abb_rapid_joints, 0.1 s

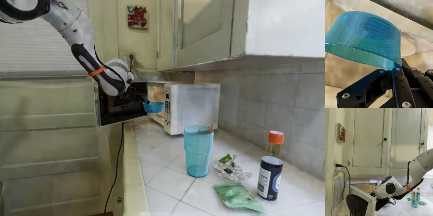R joints -5 24 18 -105 -118 163 104, 752 178 144, 85 -2 -52, -11 97 -22, 6. Camera 219 -634 289, 61 77 -18, 78 -62 0
MoveAbsJ [-4.5,23.5,18.2,-105.1,-117.6,162.6,104.2], vmax, fine, tool0;
g_MoveTo 5.6;

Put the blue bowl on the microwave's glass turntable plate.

MoveAbsJ [-2.6,36.7,17.4,-88.5,-105.4,164.1,87.4], vmax, fine, tool0;
g_MoveTo 0.0;
